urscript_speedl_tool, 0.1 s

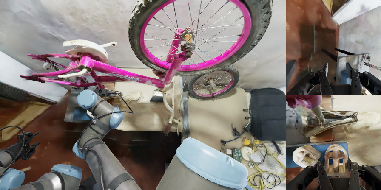R -237 802 132, 0 100 2, 100 0 -7, 58. L -630 782 -29, 0 88 47, 0 -47 88, 56. Camera 923, -2 96 28, 100 2 0

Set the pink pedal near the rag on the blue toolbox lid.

speedl(in_tool([0.006, 0.002, 0.049, 0.00, 0.00, 0.00]), a=5) # right
rq_move(203) # right
speedl(in_tool([0.000, 0.000, 0.000, 0.00, 0.00, 0.00]), a=5) # left
rq_move(92) # left
